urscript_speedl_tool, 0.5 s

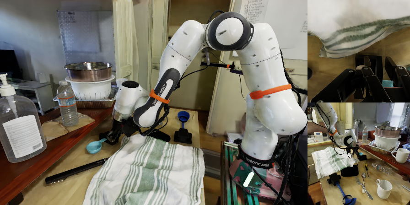R -187 486 645, -29 94 16, -51 -1 -86, 30. Camera 519, 1 38 93, 100 -4 0

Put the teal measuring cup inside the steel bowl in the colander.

speedl(in_tool([0.000, 0.000, 0.002, 0.00, 0.01, 0.00]), a=5)
rq_move(168)
